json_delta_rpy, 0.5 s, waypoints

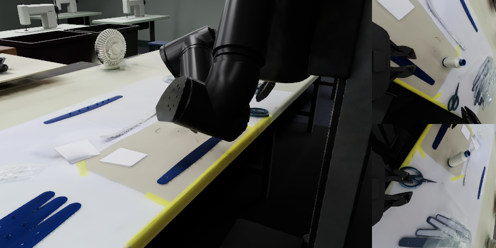R 157 -367 49, 47 20 -86, 38 -93 0, 26. L 214 26 50, 31 -43 -85, -81 -58 -1, 19. Camera -197 857 461, 45 -81 -39, -87 -49 0

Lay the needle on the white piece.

{"right": {"position": {"x": -17.5, "y": -9.7, "z": 0.0}, "rotation": {"roll": -0.5, "pitch": 1.0, "yaw": -2.5}, "grip": 0.28}, "left": {"position": {"x": -1.2, "y": -0.6, "z": -0.1}, "rotation": {"roll": 0.3, "pitch": 0.3, "yaw": 0.4}, "grip": 0.19}}
